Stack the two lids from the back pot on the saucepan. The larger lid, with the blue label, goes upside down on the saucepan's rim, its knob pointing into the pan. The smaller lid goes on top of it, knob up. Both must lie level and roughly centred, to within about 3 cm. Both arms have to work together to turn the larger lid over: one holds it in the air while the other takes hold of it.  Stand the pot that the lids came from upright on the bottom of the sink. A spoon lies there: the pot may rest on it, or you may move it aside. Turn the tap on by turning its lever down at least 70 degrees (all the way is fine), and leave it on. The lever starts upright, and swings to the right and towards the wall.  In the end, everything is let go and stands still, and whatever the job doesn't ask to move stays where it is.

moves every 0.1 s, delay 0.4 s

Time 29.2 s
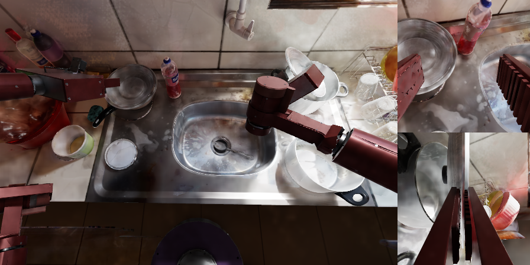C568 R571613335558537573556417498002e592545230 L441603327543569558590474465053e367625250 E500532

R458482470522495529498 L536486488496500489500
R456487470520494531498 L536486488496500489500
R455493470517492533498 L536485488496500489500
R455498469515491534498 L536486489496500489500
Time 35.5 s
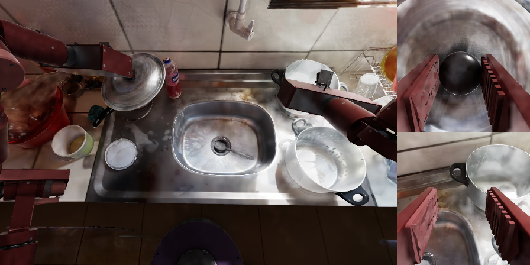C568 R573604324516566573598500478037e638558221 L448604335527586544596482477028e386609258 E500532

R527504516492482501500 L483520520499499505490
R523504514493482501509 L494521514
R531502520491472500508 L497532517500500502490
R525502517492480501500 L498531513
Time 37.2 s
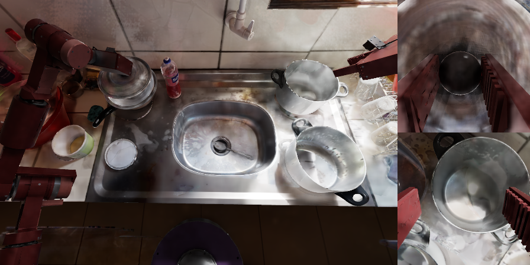C568 R606612342471587539579500561063e642575229 L429637362510589544597501477028e386615258 E500532

R482536493 L500510500
R484532494499500500495 L500504500500500500514
R486529495 L500500500500500500514
R491519497 L499491496500500500521
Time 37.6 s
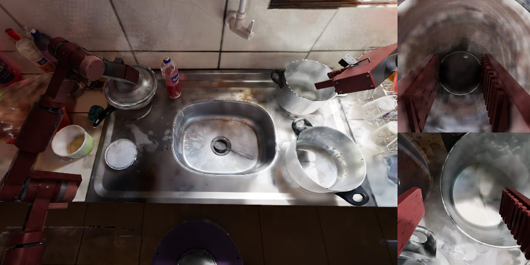C568 R599624340470588538579500561057e646580227 L430647362509590543597501477028e386620257 E500532

R496510498 L500484493500500500511
R498503499 L498471486502500499500
L497461479504500499500
L494456471509500498500
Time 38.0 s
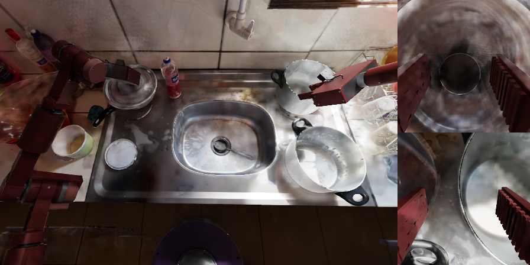C568 R592637338470588537579501561052e648585227 L430648362509590543597501477046e386621257 E500532

L492455466512500498500
L489458464512500498500e476517488
L491458465512500498500e481515490
L494471474509500498500
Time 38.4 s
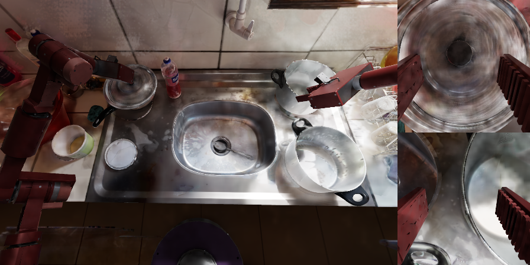C568 R592638337470588537579501561052e648586227 L430632353511586550597501477054e380621255 E500532

L495482483506500499500
L497492492
L500498498
hold
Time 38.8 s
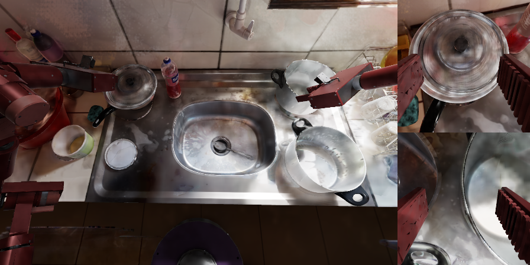C568 R592638338470588537579501561052e648586227 L426615340515576563597501477054e371626252 E500532

hold
R498505502
R497509504
R494518507499500500490
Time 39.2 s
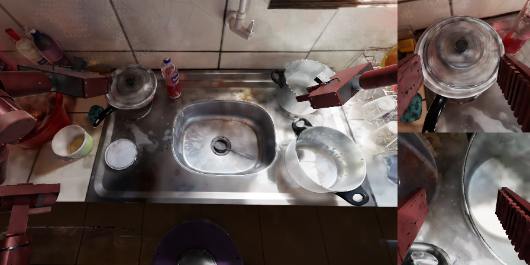C568 R592638338470588537579501561052e648586227 L425613338515575565597501477054e369626251 E500532

R491526510499501500490
R490527511500501500489
R491525510500500500492
R494517506499500500473
R496510503499500500475
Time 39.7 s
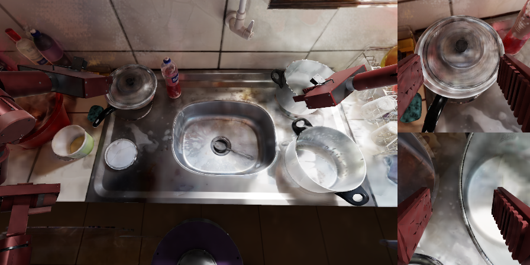C568 R590645341470588537580502560043e646589229 L425613338515575565597501477054e369626251 E500532

R498503502500500500480
R499500501500499500486
R498490500500500500491
R497481500500500500492
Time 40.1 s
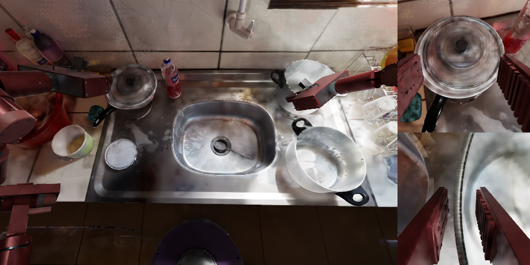C568 R588652343470588536580503560014e644592232 L425613338515575565597501477054e369626251 E500532

R494468499500500500492
R492457500
R490451500
R489451499
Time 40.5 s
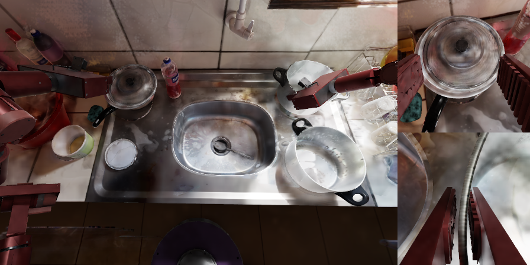C568 R587650344471589536580502560008e642590233 L425613338515575565597501477054e369626251 E500532

R480459493
R472467488501498500492
R461481480501497499492
R452492474501496499492e496486497
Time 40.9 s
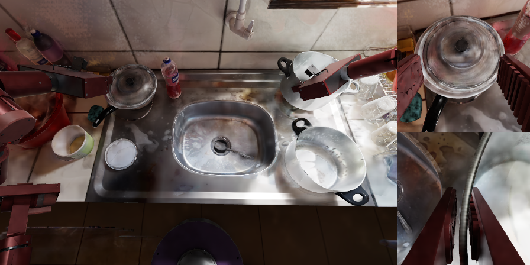C568 R584631343471589535580502560008e638583233 L425613338515575565597501477054e369626251 E500532

R447499470501495499492e495487498
R445501468502496499492
R444503467502495498492
R445503468501495498492
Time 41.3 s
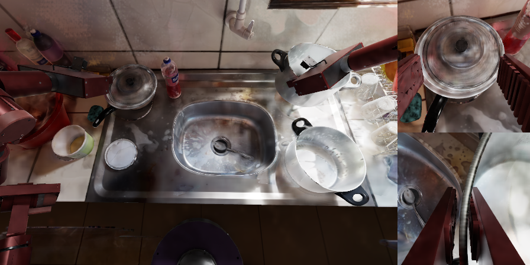C568 R568623336470589535579502562008e635577234 L425613338515575565597501477054e369626251 E500532

R444503469501495499492
R444503468502495499492
R445505468502496499492
R446507469501496499492
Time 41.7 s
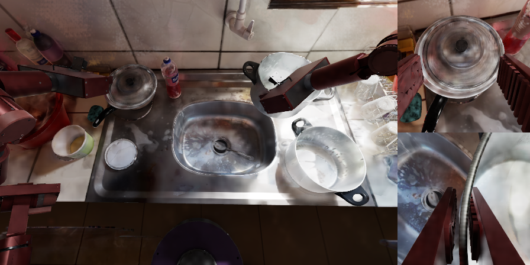C568 R544624324470589535575500566008e630573235 L425613338515575565597501477054e369626251 E500532

R451515471501496499492
R455521473501496499492
R464532478501497499492
R469541480
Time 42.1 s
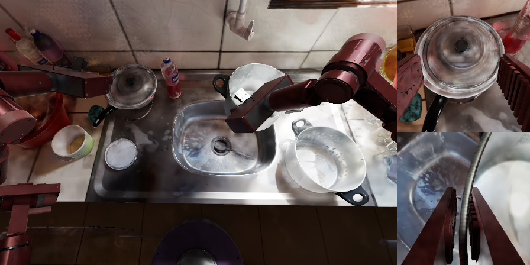C568 R523626313469589535572498569008e623570237 L425613338515575565597501477054e369626251 E500532

R476549483e484509507
R480553486e485512507
R487554490
R490553492
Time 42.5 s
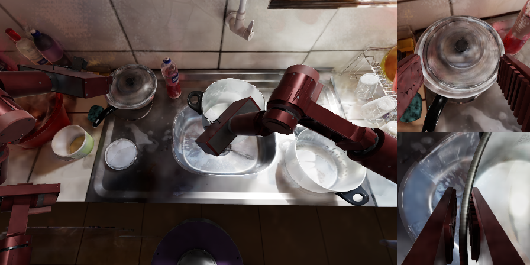C568 R504638302469588535570496572008e612572242 L425613338515575565597501477054e369626251 E500532

R494552495
R498550498
R499546499
R500543499
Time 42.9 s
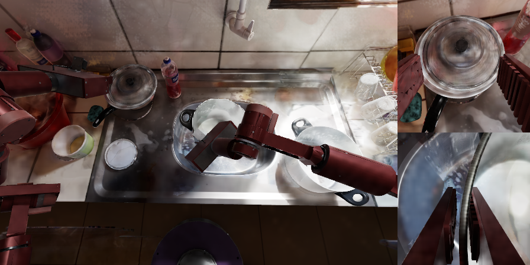C568 R497661298469588535569496572008e607579245 L425613338515575565597501477054e369626251 E500532

R500531500
R500520500
R499509500
R500503500
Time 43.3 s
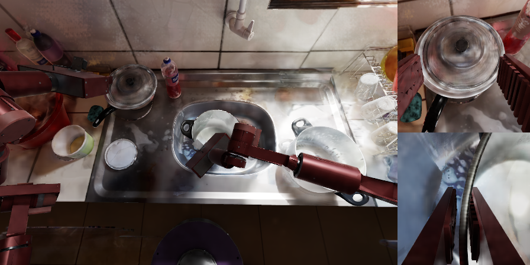C568 R497681297469588535569496572008e605587248 L425613338515575565597501477054e369626251 E500532

hold
hold
hold
R499501500
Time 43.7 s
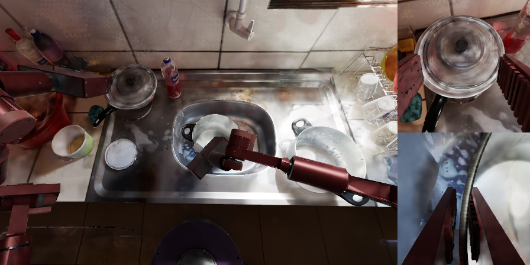C568 R497686297469589535569496572008e605591248 L425613338515575565597501477054e369626251 E500532

R500502500
R500503500
R500504500
R500504500
R500502500
R500502500
R500503500
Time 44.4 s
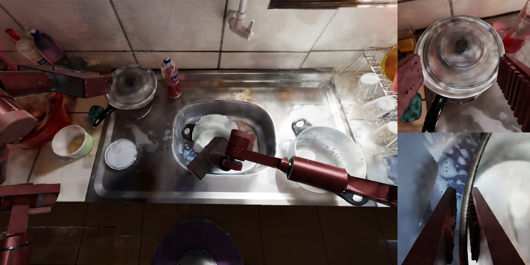C568 R497687297469588535569496572008e605591248 L425613338515575565597501477054e369626251 E500532

R499504500
R500504500
R500500500
R500500500
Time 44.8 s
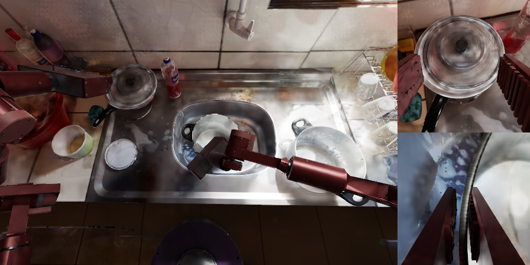C568 R497687298469588535569495572008e604591249 L425613338515575565597501477054e369626251 E500532

R500500499
hold
hold
R500500500500500500508
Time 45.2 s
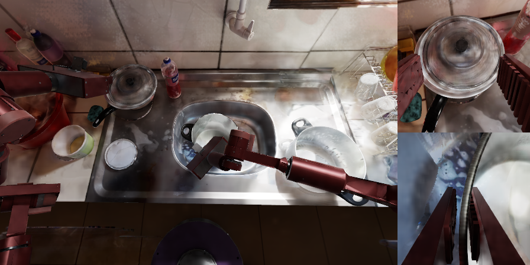C568 R496687298468588535568495573008e604592249 L425613338515575565597501477054e369626251 E500532

hold
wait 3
R501499499500500500520
R501497499500500500520
R505487496500500500513
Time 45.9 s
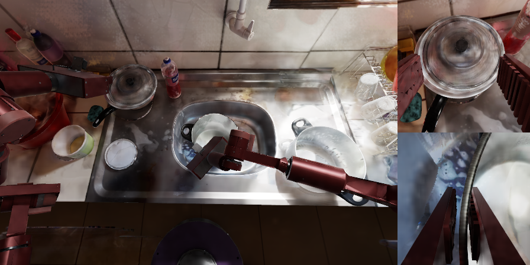C568 R496687298468588535568495573008e604592249 L425613338515575565597501477054e369626251 E500532

R509478493500500500507
R514467498502501502500
R518460503503501503500
R522457516505502505500
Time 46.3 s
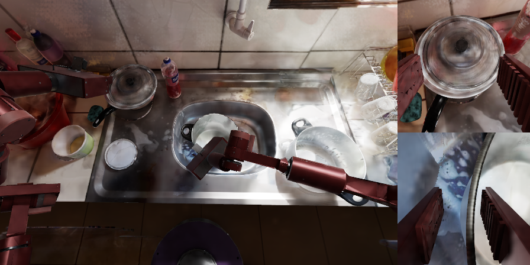C568 R497686297468588535568495573032e606590248 L425613338514575565597501477054e369626251 E500532

R524457526507503507500
R527455533509503509500
R528454536510503509500
R528454537509504509500
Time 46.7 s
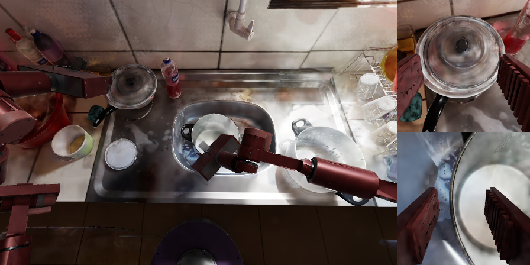C568 R504671298465585539570495572034e616583244 L425613338514575565597501477054e368626251 E500532

R527454537509504510500
R527455538509503510500
R527455539509503509500
R525456540509504509500
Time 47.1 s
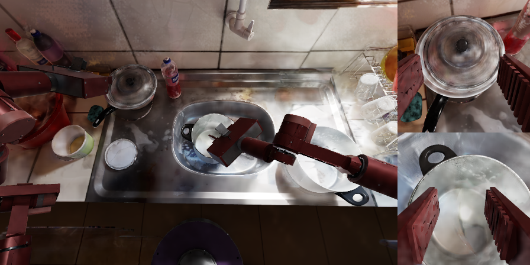C568 R516652312458574552574495567034e630579237 L425613338514575565597501477054e368626251 E500532

R524456540509504510500
R524457541509503510500
R524458542509503510500e509502494
R523458542509504510500e505503497
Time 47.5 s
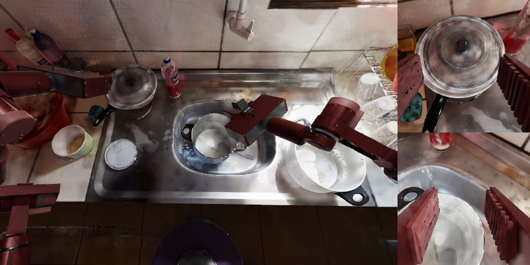C568 R527633328451560564577495563034e641579231 L425613338514575565597501477054e368626251 E500532

R523458542509504509500
R521459540509503509500
R520463538508503509500
R515473528505503507500
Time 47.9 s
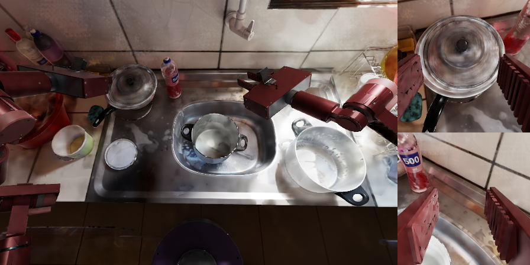C568 R537614345447543574581497559034e645582229 L425613338514575565597501477054e368626251 E500532

R509483518503502505500
R504492508
R501498502
hold
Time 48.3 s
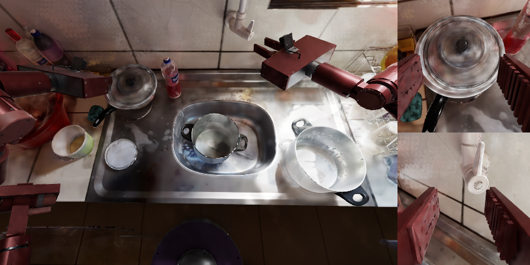C568 R547599360447527580584500555034e645585229 L425613338514575565597501477054e368626251 E500532

hold
hold
hold
R494501503500500500494
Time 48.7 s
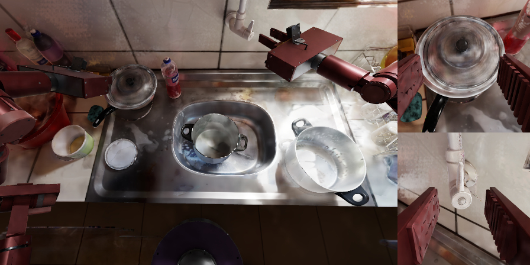C568 R548597362447525581584500555034e644586231 L425613338514575565597501477054e368626251 E500532

R489500506500500500494
R480501511500500499477
R472502515500500500478
R471502516500499500485
R475503517500499500492
R485502516
R493502514
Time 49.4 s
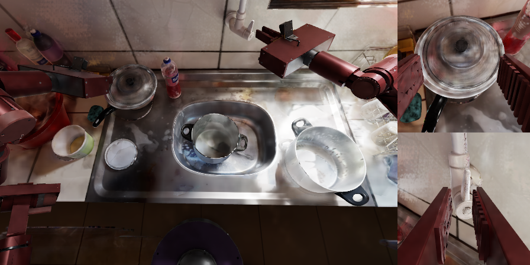C568 R540597367447525581584500555008e638587234 L425613338515575565597501477054e369626251 E500532

R503501513
R508500512
R511501511
R511502511
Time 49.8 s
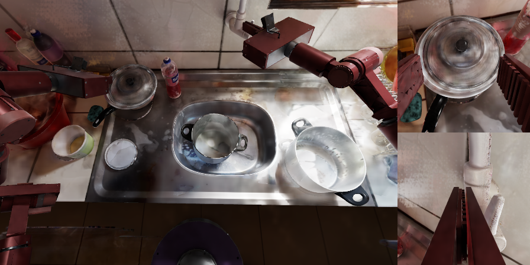C568 R534597374446524581583500555000e630589240 L425613337514575565597501477054e368626251 E500532

R511504510
R511507509
R510509508
R509511507
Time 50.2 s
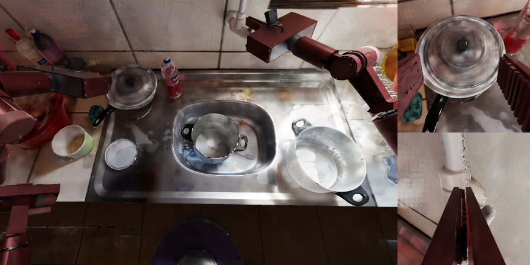C568 R538598379446524581583500555000e628593242 L425613337514575565597501477054e368626251 E500532

R507511505
R505510504
R504504500
R504498496
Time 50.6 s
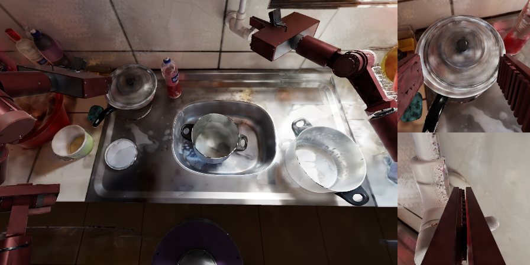C568 R541600381446524581583500556000e627596242 L425613337514575565597501477054e368626251 E500532

R509491486
R514487477
R521487470500501499514
R524489466500501499507
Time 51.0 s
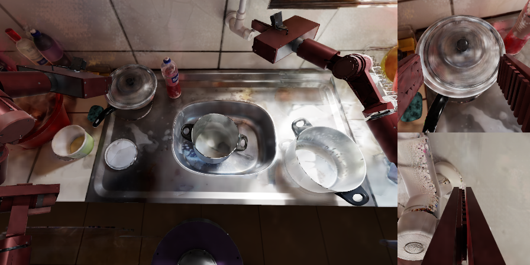C568 R543603382446525581583500556000e630598241 L425613337514575565597501477054e368626251 E500532

R526491467501500499519
R525494470501500500519
R523497474500500500529
R521498477500500500523
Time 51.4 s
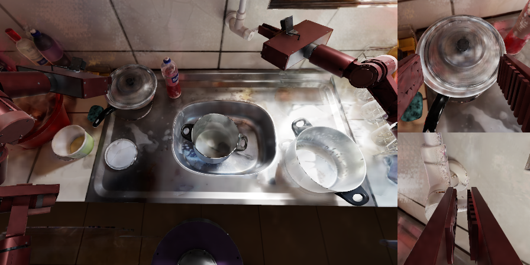C568 R548599371446526580583501555007e639593235 L424613337514575565597501477054e368626251 E500532

R515498484500500500512
R510499491500500500506e509494490
R504499496
hold
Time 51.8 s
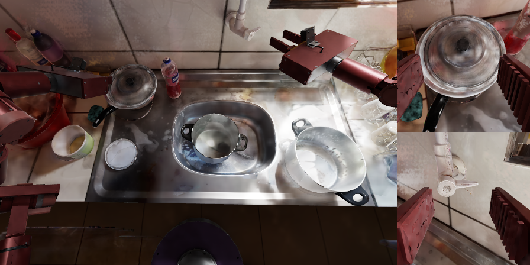C568 R558597357446525580583500556049e652590225 L425613337514575565597501477054e368626251 E500532

hold
hold
hold
hold
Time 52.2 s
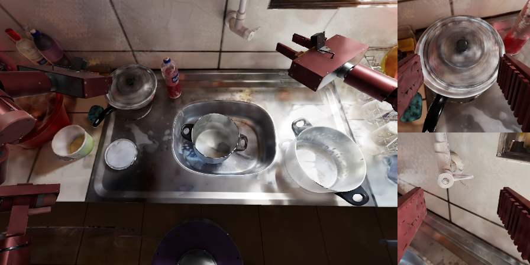C568 R561597355446525581583501555054e656588221 L425613338514575565597501477054e368626251 E500532

hold
hold
hold
hold
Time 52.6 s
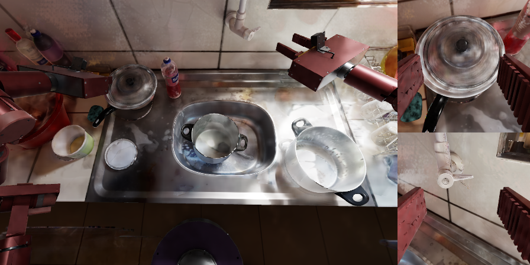C568 R561597355446525581583501555054e656588221 L425613338514575565597501477054e368626251 E500532

hold
hold
hold
hold
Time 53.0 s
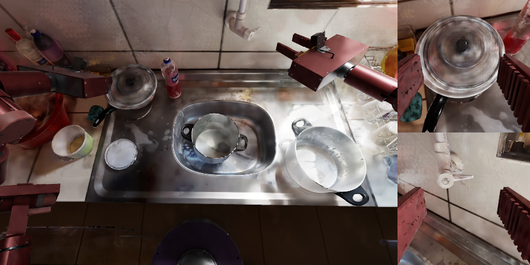C568 R561597355446525581583501555054e656588221 L425613338514575565597501477054e368626251 E500532

hold
hold
hold
hold
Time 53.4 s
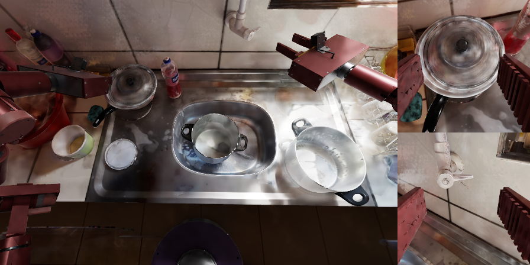C568 R561597355446525581583501555054e656588221 L425613338514575565597501477054e368626251 E500532

done
